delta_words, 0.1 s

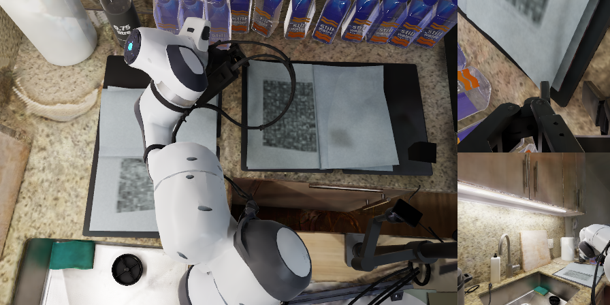R 47 826 485, 66 69 29, -65 72 -23, 31. Camera 850, 2 96 28, 100 -2 0

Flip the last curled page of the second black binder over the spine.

R right 1 up 5 near 1 tipaway 0 close 1
